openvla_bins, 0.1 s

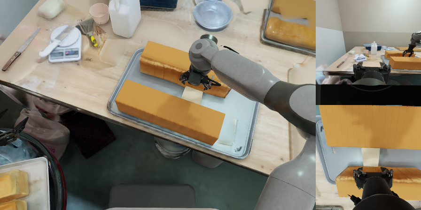R 163 -82 1005, 7 26 96, -95 -29 15, 89. L -490 32 778, 36 -69 62, 93 32 -18, 89. Camera 935, 0 -43 -90

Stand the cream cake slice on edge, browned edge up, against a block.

128 129 130 128 128 128 255 128 128 128 128 128 128 255
